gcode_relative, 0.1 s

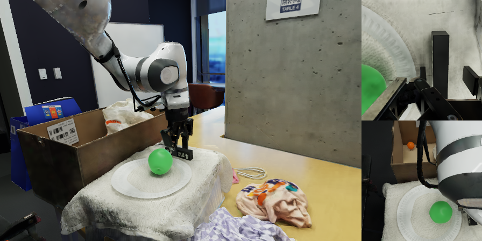R 751 -26 180, 8 0 -100, 99 -10 8, 54. Camera 173 -404 481, 81 52 -27, 53 -85 -4

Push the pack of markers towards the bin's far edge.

G91 G1 X-0.3 Y0.1 Z0.2 A0.0 B0.0 C0.0 S54.3
